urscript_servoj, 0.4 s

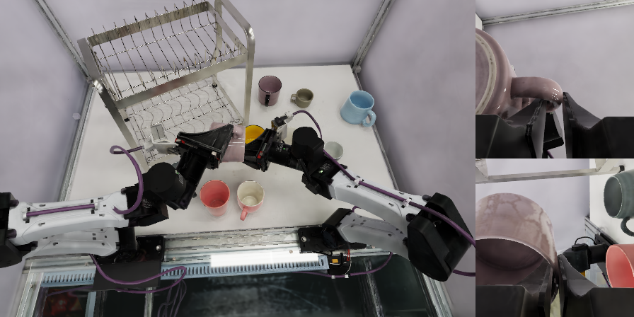R joints 38 59 25 23 -25 87, 200 -23 228, 46 88 -16, -10 -13 -99, 6. L joints -76 59 38 30 -51 -77, 189 0 353, 90 -42 11, -14 -5 99, 16. Camera -155 -4 857, 47 -3 -88, -6 -100 0
servoj([0.6607, 1.0341, 0.4411, 0.4001, -0.4344, 1.5208]) # right
rq_move(237) # right
servoj([-1.3335, 1.0306, 0.6657, 0.5297, -0.8921, -1.3451]) # left
rq_move(210) # left

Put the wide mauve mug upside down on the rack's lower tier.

servoj([0.6594, 1.0278, 0.4426, 0.4019, -0.4516, 1.5097]) # right
rq_move(255) # right
servoj([-1.3282, 1.0400, 0.6831, 0.5380, -0.8993, -1.3538]) # left
rq_move(255) # left
